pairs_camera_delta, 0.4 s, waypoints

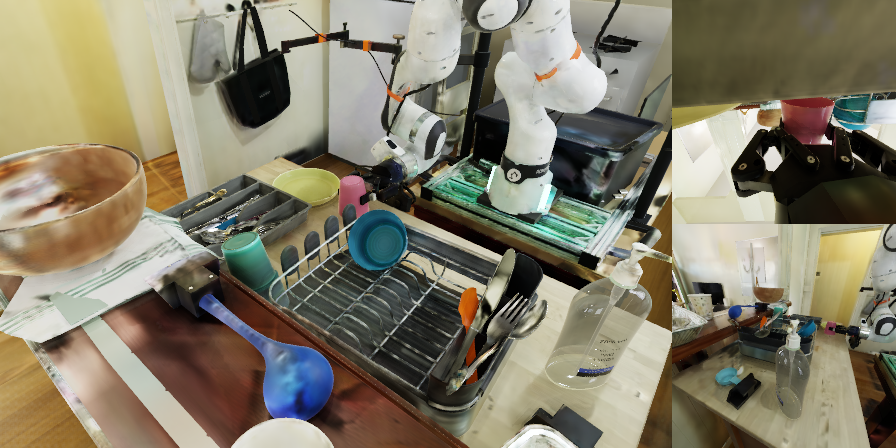R 36 -66 1041, -68 43 -59, 73 32 -61, 66. Camera 611, 0 -82 -57

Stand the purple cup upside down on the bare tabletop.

position x=-1 y=+16 z=+10 rotation rx=+3.0 ry=-3.2 rz=+2.3 grip=-41
